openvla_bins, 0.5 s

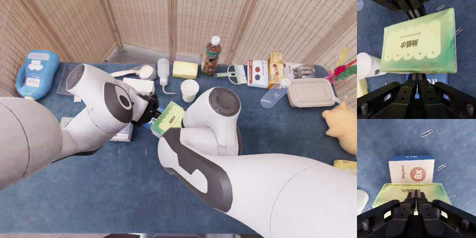R 18 43 734, -23 24 94, -56 76 -33, 1. L -79 -17 754, 49 25 84, -52 86 5, 1. Camera 819, 2 -36 -93

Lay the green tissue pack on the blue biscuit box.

145 140 124 128 128 129 0 111 116 132 129 128 128 1
